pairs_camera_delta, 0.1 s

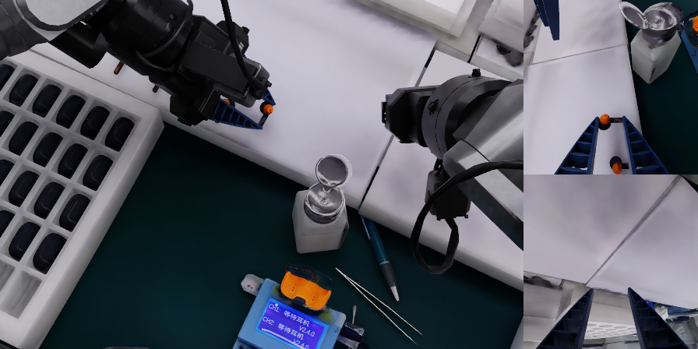R 180 -90 822, -7 -21 97, -99 8 -6, 44. L -4 -76 847, 67 42 61, -48 88 -8, 29. Camera 861, 0 -33 -95

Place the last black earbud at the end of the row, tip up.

R: position x=+0 y=+0 z=+0 rotation rx=-0.1 ry=+0.1 rz=+0.0 grip=+1 | L: position x=+1 y=+12 z=+16 rotation rx=-4.4 ry=+0.2 rz=-1.7 grip=-10
